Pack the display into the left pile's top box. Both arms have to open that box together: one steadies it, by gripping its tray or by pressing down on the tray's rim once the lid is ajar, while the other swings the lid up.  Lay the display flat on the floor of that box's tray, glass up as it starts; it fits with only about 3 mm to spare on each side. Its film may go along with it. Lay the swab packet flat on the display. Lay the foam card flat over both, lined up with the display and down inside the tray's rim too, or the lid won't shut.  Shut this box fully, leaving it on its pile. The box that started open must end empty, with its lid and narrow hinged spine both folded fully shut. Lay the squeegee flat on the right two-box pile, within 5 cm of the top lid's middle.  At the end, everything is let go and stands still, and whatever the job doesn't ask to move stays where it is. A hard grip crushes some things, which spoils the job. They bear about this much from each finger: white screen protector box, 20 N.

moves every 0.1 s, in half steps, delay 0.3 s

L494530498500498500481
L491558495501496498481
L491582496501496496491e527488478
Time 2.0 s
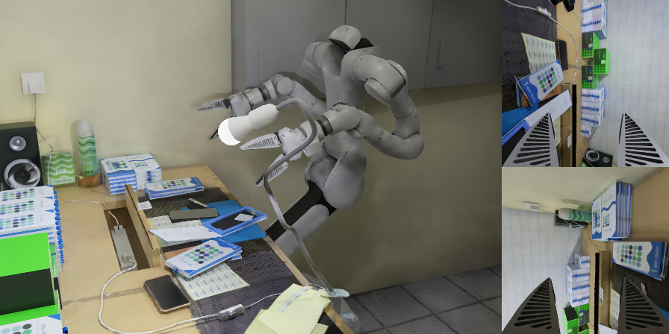C520 R453633750414539467536592515119e603636777 L497633632413538467464408486119e640637696

L491580496501496496482e529492464
L491584495500496494481
L491580495501496496490
L489578496501494496482e504502478
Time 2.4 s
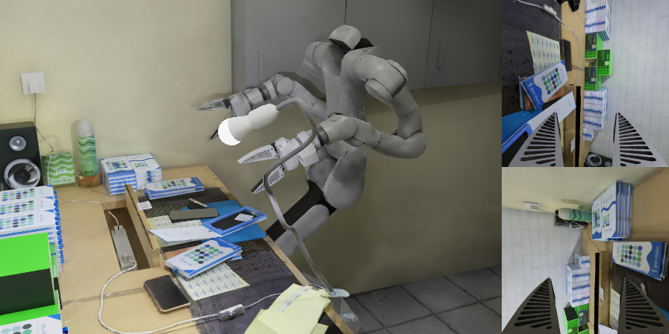C520 R453633750414539467536592515119e603636777 L494643631414538465465408485094e642636695

L489580494501494496482e502504473
L490576492499496497491
L488574493501496498485
L487572495501496498484
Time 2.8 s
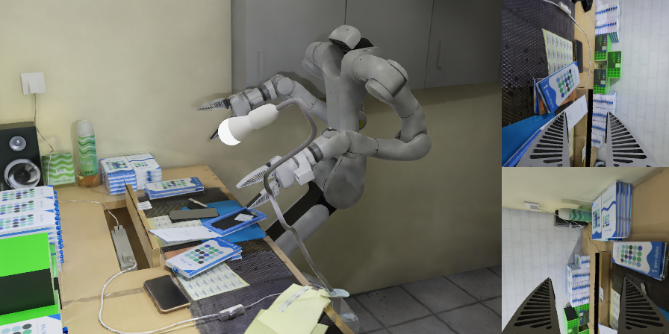C520 R453633750414539467536592515119e603636777 L492657630416540463463409483069e644636692

L487562495501496498492e486512480
L489544496e492510476
L489534494
L489528496
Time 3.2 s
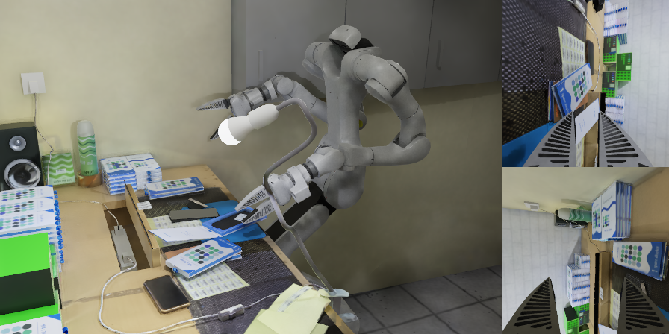C520 R453633750414539467536592515119e603636777 L490673629418542461462409482040e642637690

L491526496
L494520493
L494518493
L496514494
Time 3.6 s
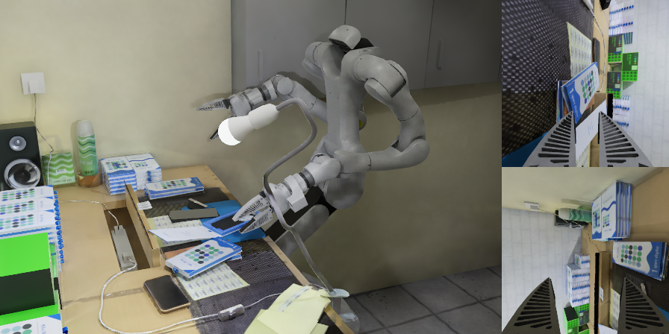C520 R453633750414539467536592515119e603636777 L488680628419543460462410482041e640639687

L496510494e497504484
L498510495e497504484
L494508498
L494510500
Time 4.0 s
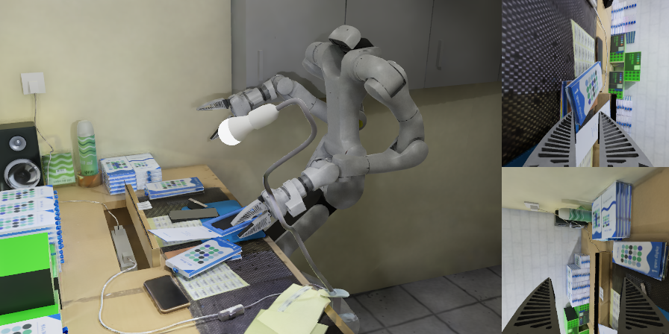C520 R453633750414539467536592515119e603636777 L487684628419543460462410482041e639640686

L496508500
L497504501
hold
hold
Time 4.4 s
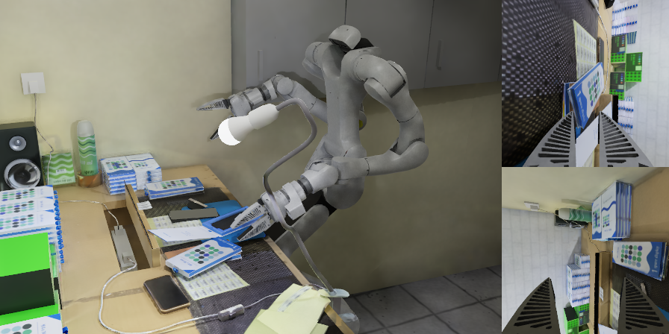C520 R453633750414539467536592515119e603636777 L487686627419543460461410482041e639640684

hold
L489506494
L480512484
L480510480
L484504481
L488502487
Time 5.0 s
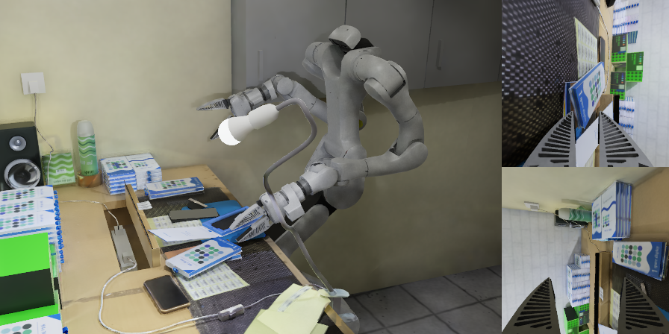C520 R453633750414539467536592515119e603636777 L486687627419543460462410482041e638640684

L489502489
L493500491
L496500494
L500496496
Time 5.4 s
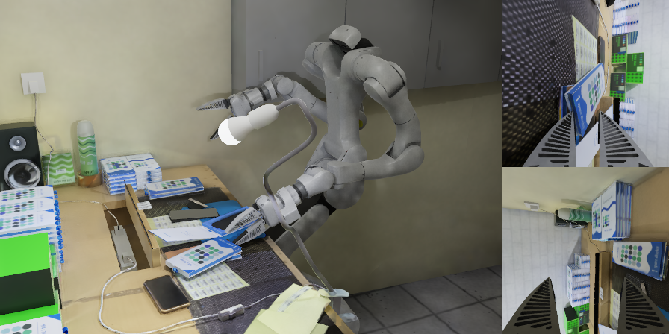C520 R453633750414539467536592515119e603636777 L483688624419542460462409482041e634642682

L501494498
L500488496
L499486497
L498482495
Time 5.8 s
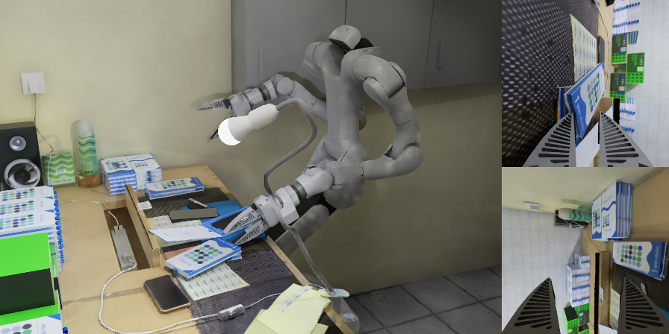C520 R453633750414539467536592515119e603636777 L482688623419542460462409482041e633643681

L496480494
L493474491
L492470488
L490460488
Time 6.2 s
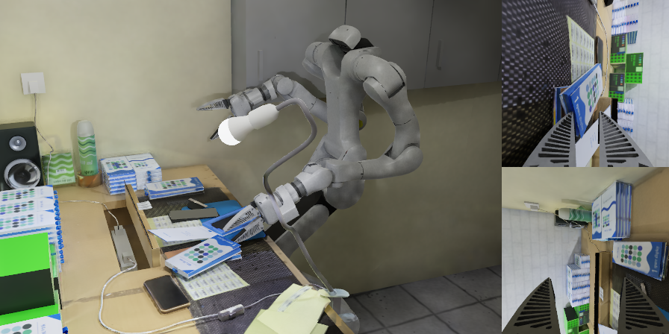C520 R453633750414539467536592515119e603636777 L481685622419543460462410481041e633643681

L488454487
L485450484500498500507
L484450481500498500507
L482448478497498501506
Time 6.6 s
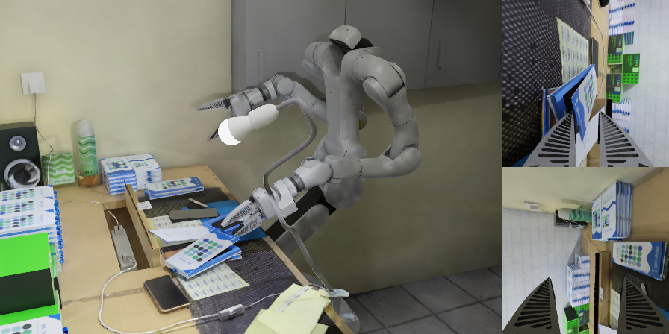C520 R453633750414539467536592515119e603636777 L480680621419543460461410481041e631644679

L483450477
L491468484
L497484490
L501496496
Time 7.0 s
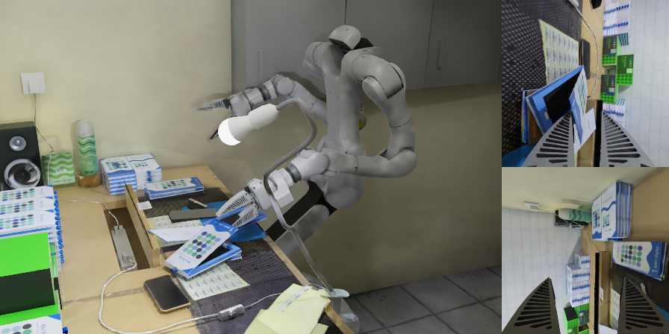C520 R453633750414539467536592515119e603636777 L477671618419543460461410481048e627645677

L501496496
L501498496
L501498496
hold
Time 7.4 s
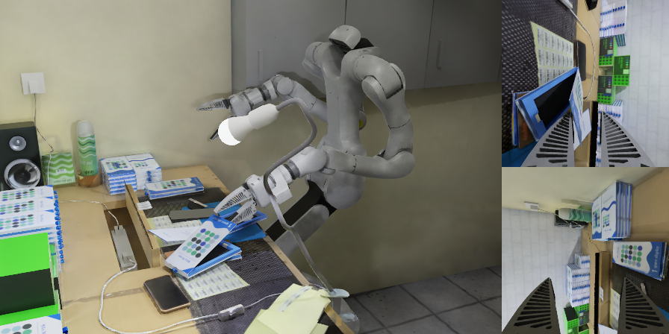C520 R453633750414539467536592515119e603636777 L476668617419542459462409481048e626646676

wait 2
R500500500500500500460
R500500500500500500460
R500500500500500500460
R500500500500500500460
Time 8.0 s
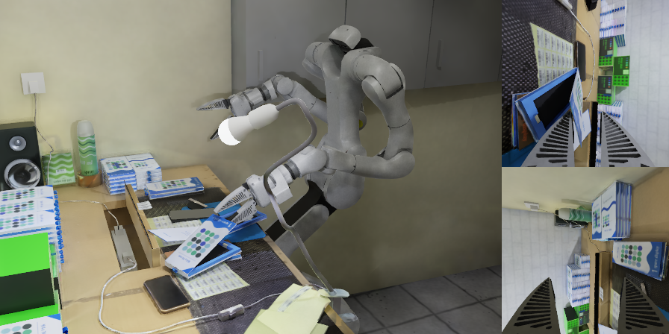C520 R453633750414539467536592515110e603636777 L476668616419542459462409481048e626646676

R500500500500500500460
R500500500500500500460
R500500500500500500474
R500500500500500500491
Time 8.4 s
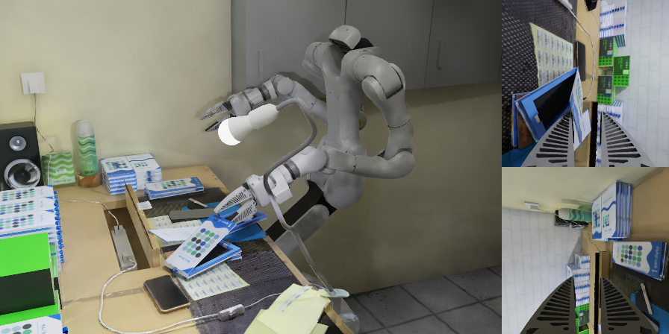C520 R453633750414539467536592515036e603636777 L476668616419542459462409481048e626646676

hold
hold
hold
hold
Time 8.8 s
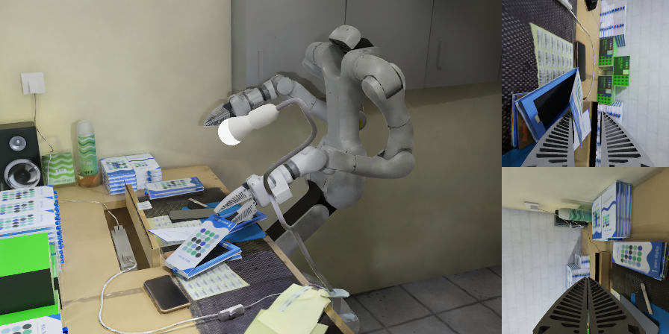C520 R453633750414539467536592515000e603637777 L476668616419542459462409482048e626646676

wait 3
R498504495e498502499
R492512480498496499500e491506496
R483524460496492499500e479512492
R478534434494488498500e470518489
R472542409494484500500e461520483
R469548388494480500500e452524480
R468554368492474499500e442526478
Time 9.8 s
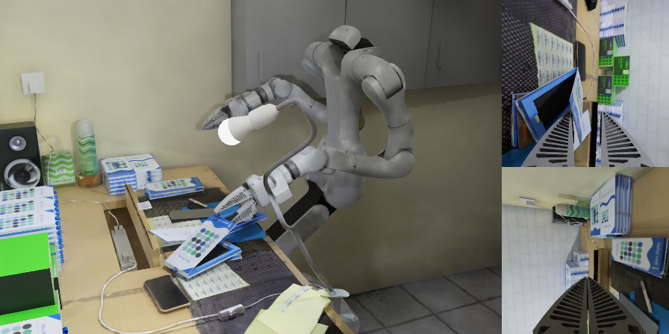C520 R451637745415539464537592515000e601638776 L476668616419542459462409482048e626646676

R471554348494472500500e432526477
R478552330494468500500e427524473
R486550320496466500500e421522471
R496546311497464501500e416518468
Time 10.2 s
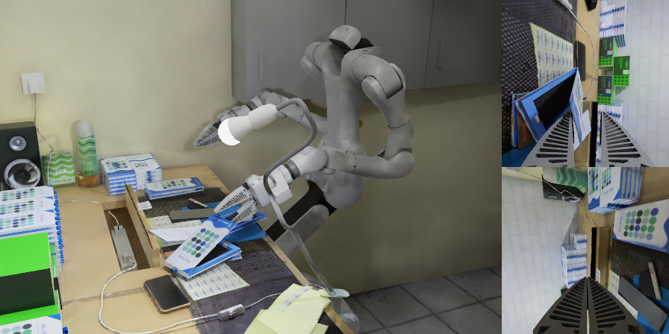C520 R446647722422538450536592515000e591642772 L476668616419542459462409482048e626646676

R508544309499462502500e414514468
R517544312501460503500e410510466
R527546320503460503500e409504468
R537546332505460504500e411498469
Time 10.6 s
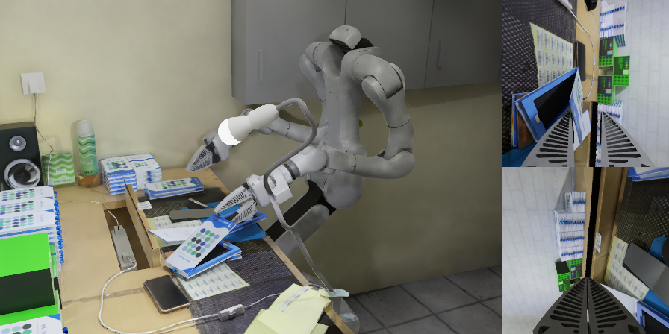C520 R445658686437537432532592521000e577646766 L476668616419542459462409482048e626646676

R543548352507462503500e415494470
R544550371509464504500e419490472
R542550392511466504500e422486473
R539552412513470505500e430484476
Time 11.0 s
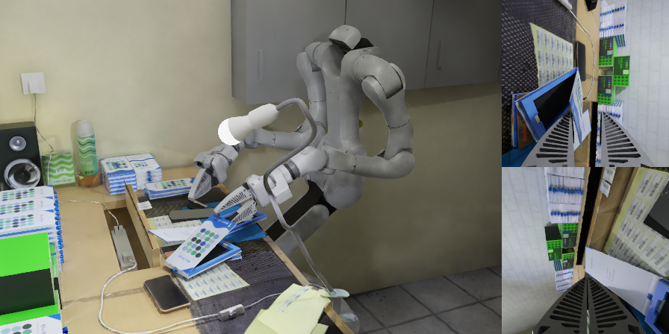C520 R451667654455538419526592529000e563647761 L476668616419542459462409482048e626646676

R534550432513474505500e437482479
R528548448511478504500e445482482
R522542463509480504500e452482484
R515536476509484504500e462484488
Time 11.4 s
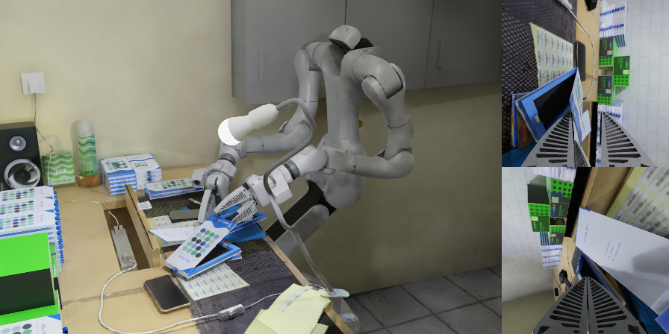C520 R461680630476544414515590542000e547644755 L476668616419542459462409482048e626646676

R509526486507490503500e473488492
R505514493504494501500e484494496
R503506497e493496497
hold
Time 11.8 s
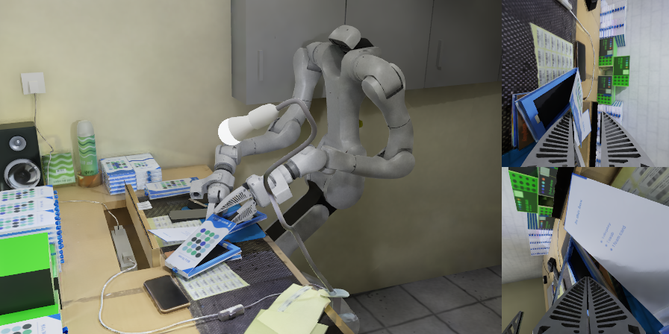C520 R466688623485549414508587549000e538641752 L476668616419542459462409482048e626646676

hold
hold
hold
R501504498
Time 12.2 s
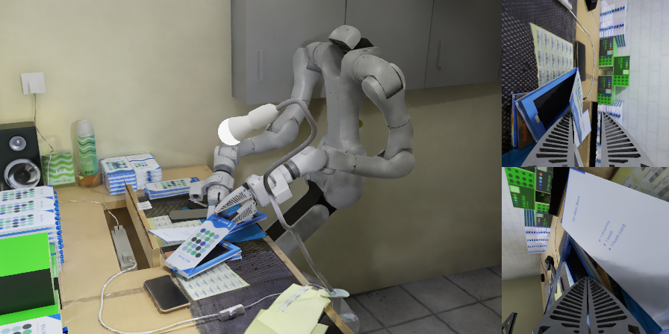C520 R466689623487550415507586550000e537640752 L476668616419542459462409482048e626646676

R500508500
R500510500
R502508501
R502508501
R500510500
R499514502
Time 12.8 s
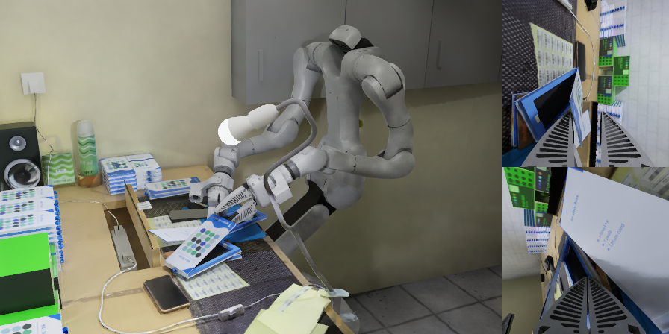C520 R466690623487550414507587550000e536640751 L476668616419542459462409482048e626646676

R499510502
R499506502
R499506502e494504511
R499506502e494504511
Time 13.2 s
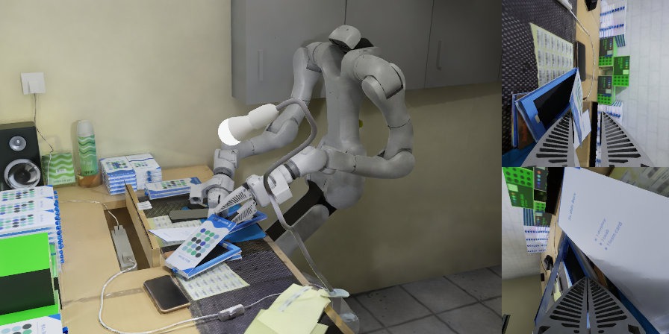C520 R466691622487550414507587549000e536640752 L476668616419542459462409482048e626646676

R495506507
R493506506
R496506505
R499504504
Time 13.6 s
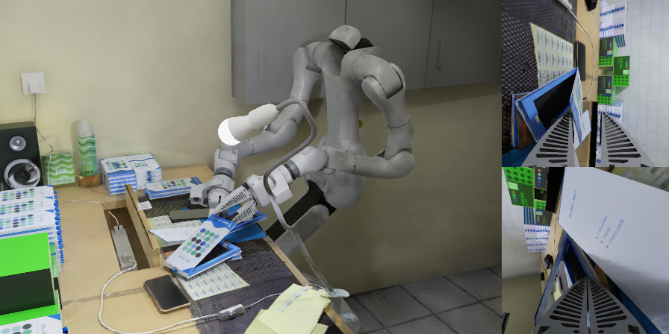C520 R467691622488550414506587549000e535640753 L476668616419542459462409482048e626646676

R499504504
R499504504 L485466484499500502500
R499504502 L468434467499500504500
L453412455497502507500
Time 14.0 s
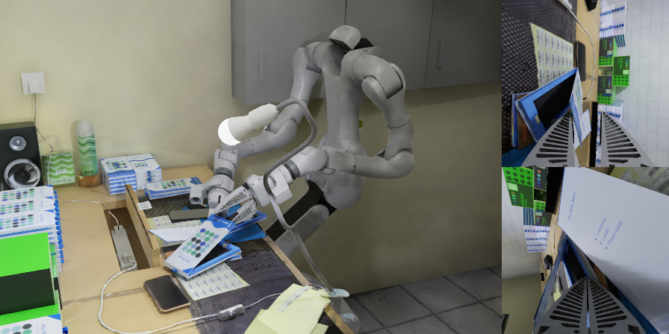C520 R466691622487550414507587549000e535640753 L476668616419542459462409482048e625646676

L448414451497502507500
L445422447497500507500
L440430443497500507500
L444446445497500507500
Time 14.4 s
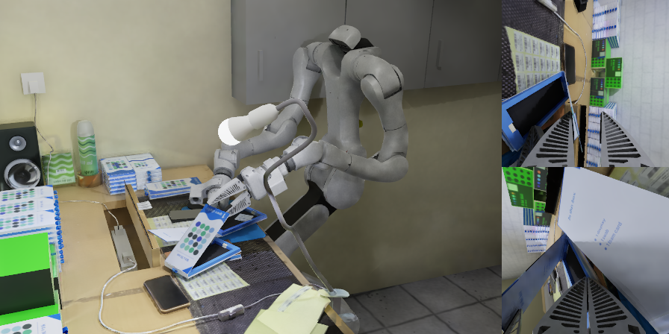C520 R466692622487550414507587549000e535640753 L470657609418540459464409482048e618648670

L447458448495500507500
L455472455
L453476455498502506500
L451480449
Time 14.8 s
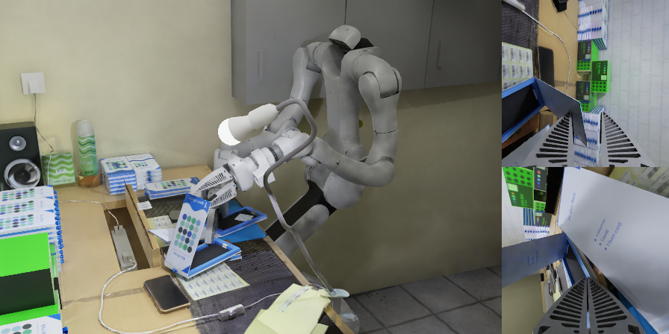C520 R466692622487550414507587549000e535640753 L460645598417536458468407484048e605649661

L463486463
L473488475499500504500
L476494478
L481500482
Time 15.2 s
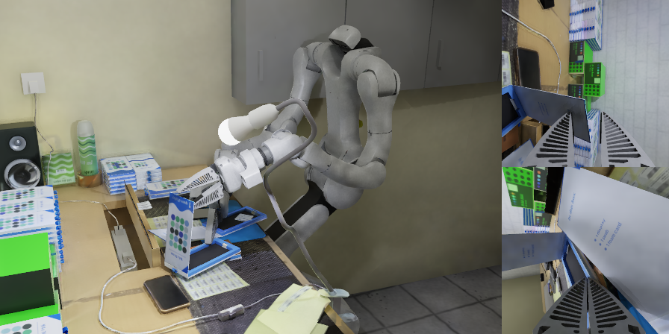C520 R466692622487550414507587549000e535640753 L451641589416533458470406486048e597647654

L487498489
L501484503e507496488
L513470516e514498492
L521464525
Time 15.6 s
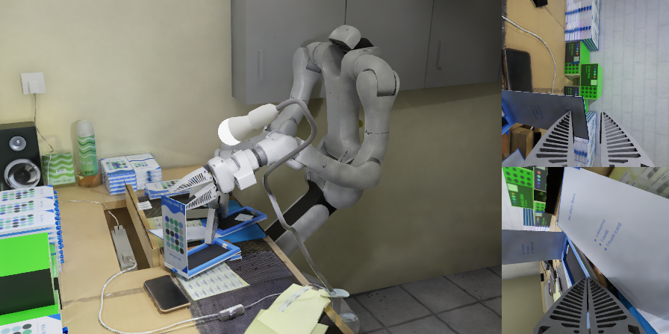C520 R466692622487550414507587549000e535640753 L448640585415532457471405486048e594646651

L522468527
L513482518
L505498508
L501508503
